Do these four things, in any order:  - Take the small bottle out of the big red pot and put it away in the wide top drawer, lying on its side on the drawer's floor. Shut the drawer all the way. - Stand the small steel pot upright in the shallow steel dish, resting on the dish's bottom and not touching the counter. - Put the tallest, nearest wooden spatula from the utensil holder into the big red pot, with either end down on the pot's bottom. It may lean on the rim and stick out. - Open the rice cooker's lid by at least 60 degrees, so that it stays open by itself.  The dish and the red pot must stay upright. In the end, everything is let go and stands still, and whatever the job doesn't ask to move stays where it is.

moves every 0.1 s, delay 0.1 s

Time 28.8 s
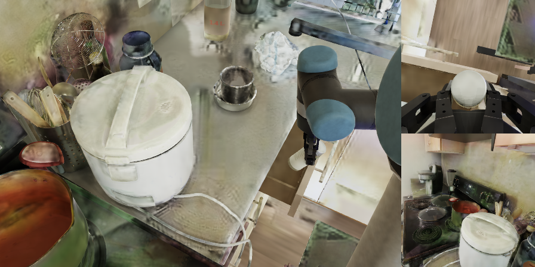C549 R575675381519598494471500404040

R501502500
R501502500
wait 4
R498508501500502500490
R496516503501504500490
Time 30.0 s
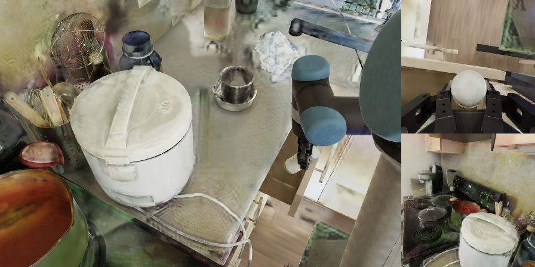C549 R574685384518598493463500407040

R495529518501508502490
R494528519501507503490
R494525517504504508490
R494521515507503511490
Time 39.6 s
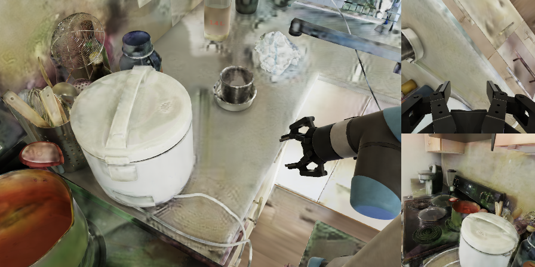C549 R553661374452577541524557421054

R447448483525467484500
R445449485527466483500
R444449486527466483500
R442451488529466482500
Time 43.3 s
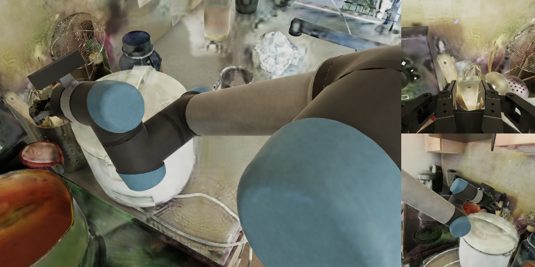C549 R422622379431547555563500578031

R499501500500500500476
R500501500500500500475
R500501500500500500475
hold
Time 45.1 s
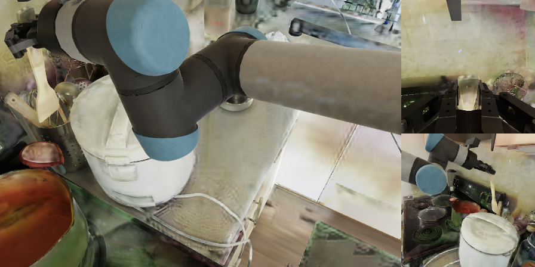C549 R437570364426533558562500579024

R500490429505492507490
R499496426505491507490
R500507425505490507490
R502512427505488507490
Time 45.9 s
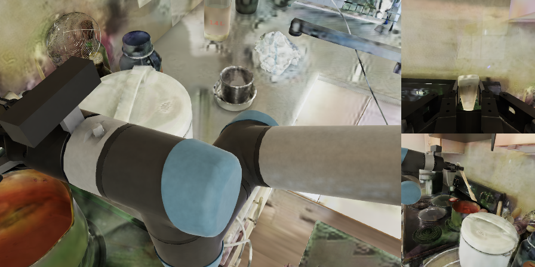C549 R439572316410512542542500591024

R500510493
R501505497
hold
hold
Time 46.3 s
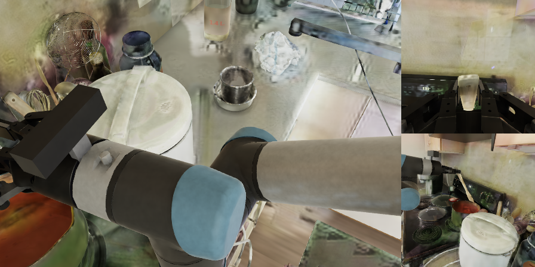C549 R439576313409511540540500592024

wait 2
R500507497500499501490
R500515495501498502490
R499532494501497502490
R498543495501497503490
R496559500501497503490
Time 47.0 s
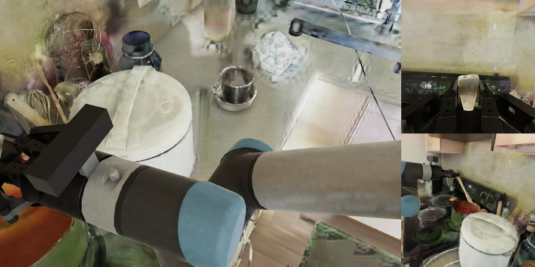C549 R439583311408508537537500593024

R494567503501497503490
R492569506
R491565505501499501490
R491551505
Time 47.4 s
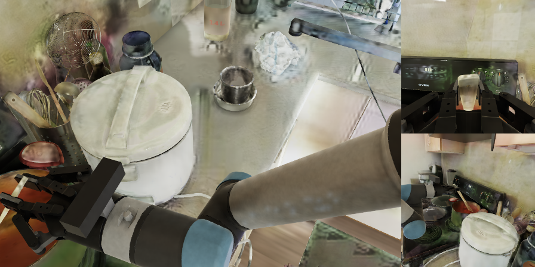C549 R437606312406505534534500594024

R492540504
R494525503
R495519502
R502514499
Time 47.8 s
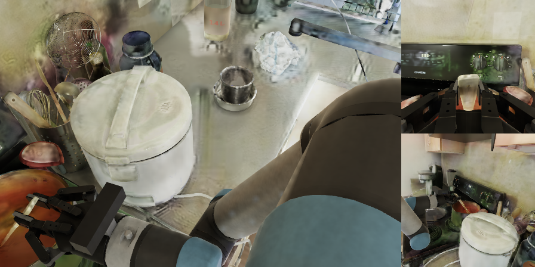C549 R434620313406504534534500594024

R508513497
R516517494
R519521494
R519523493
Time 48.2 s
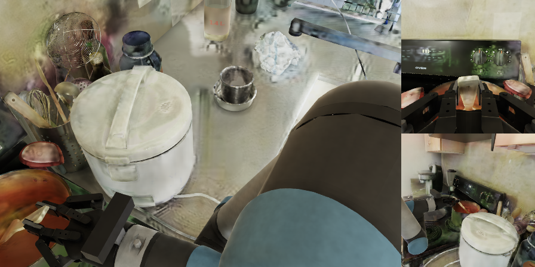C549 R438625312406504534534500594024

R517522494
R513518496
R510515498
R505509499500500500530
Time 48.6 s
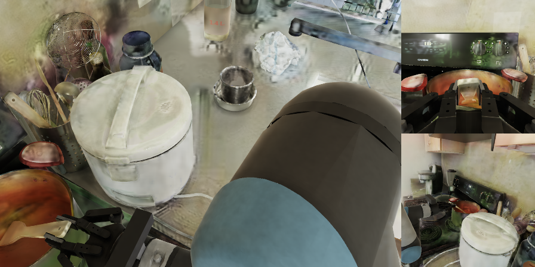C549 R443631310406504534534500594025

R502506500500500500530
R500503501499500500530
R499502501499500500521
R499501501500500500508
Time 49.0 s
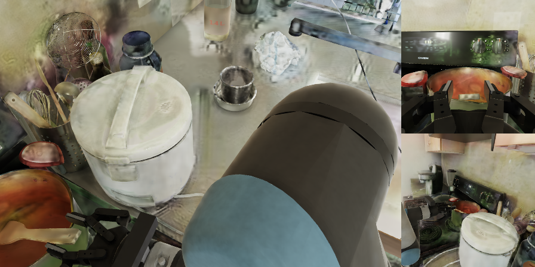C549 R445633309406504534534500594050

hold
hold
hold
hold
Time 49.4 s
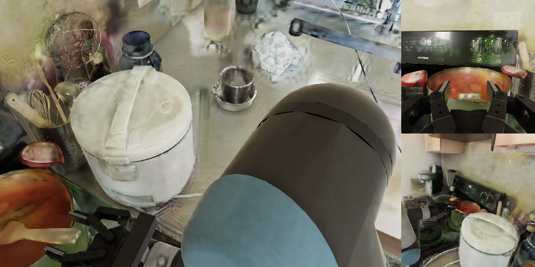C549 R444633309406504534534500594054

R506496498
R512492496
R521481492499502499500
R526473490499504499500
R533458490499508498500
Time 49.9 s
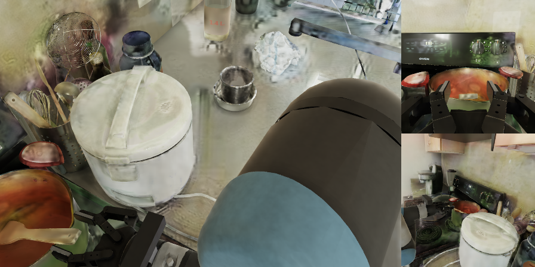C549 R449629308407505535535500594054

R536449491498511497500
R534446498497516495500
R529451503496519495500
R522463517495523494500
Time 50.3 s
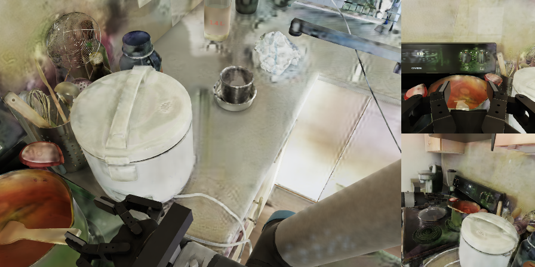C549 R461613307414511549550501587054

R518472526494526494500
R511486541492530493500
R508494548490533494500
R502500556488535495500
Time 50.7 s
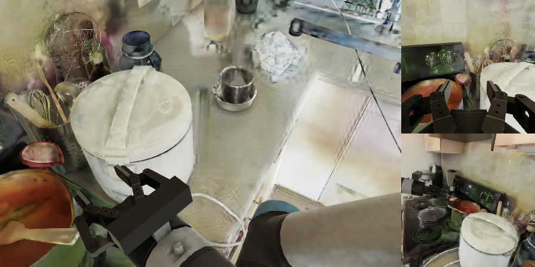C549 R467604318437523574576502565054

R500502558488536496500
R497503560488536497500
R497504561488535498500
R497505555490528499500
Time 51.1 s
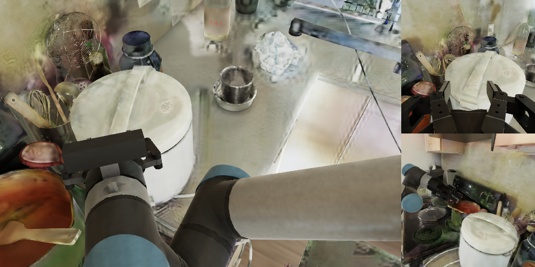C549 R466606340477539589597503524054

R498507548492522500500
R499509533496512500500
R500509524498507501500
R500505511
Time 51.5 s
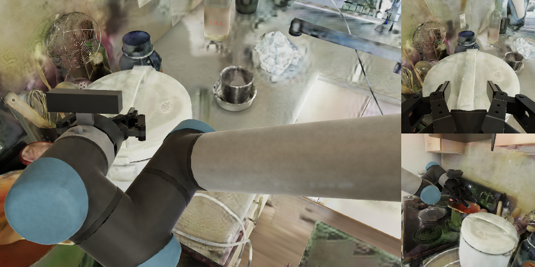C549 R465608355499547588600504499054

R500501505
hold
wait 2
R500504506
R500508511
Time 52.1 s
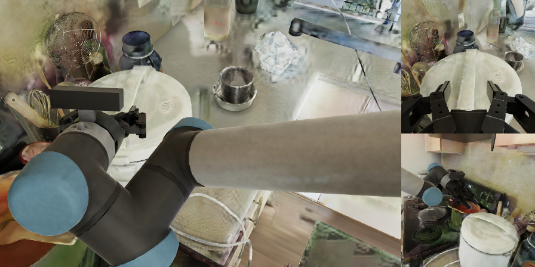C549 R465610358500547588600504497054

R500515521
R500518526
R501519529
R501518528
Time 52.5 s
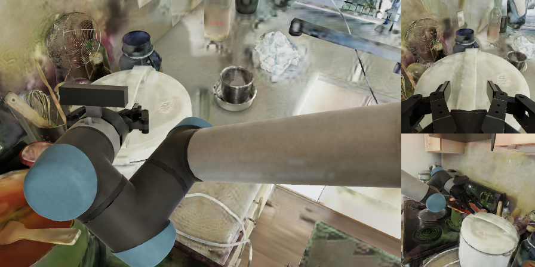C549 R465615365500547588600504497054

R501514523
R500512519
R500507513
R500506511
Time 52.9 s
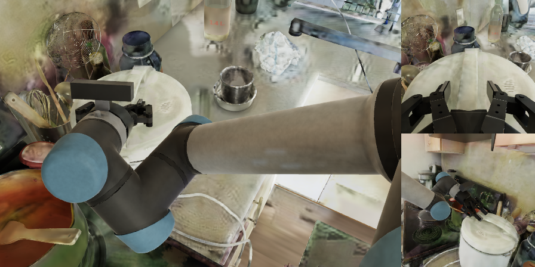C549 R465620373500547588600504497054

R500503506500500500460
R499502503500500500460
R499500500500500500460
R500500500500500499463
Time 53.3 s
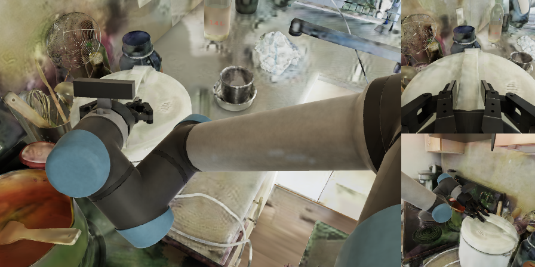C549 R465621375500547588600504497037

R500501500500500500466
R500501501500500500466
R500501501500500500466
R500501500
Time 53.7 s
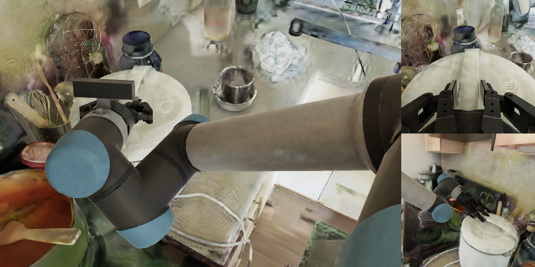C549 R465621375500547588600504497035

hold
R500498501498500500490
R500496502496500500490
R500492504494500501490
R501488505493500501490
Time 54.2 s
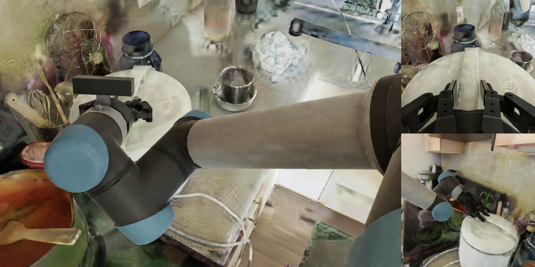C549 R465620375501550587600504497035

R502482508490500502490
R502478509488500502490
R502475512486500503490
R502475513486500503490
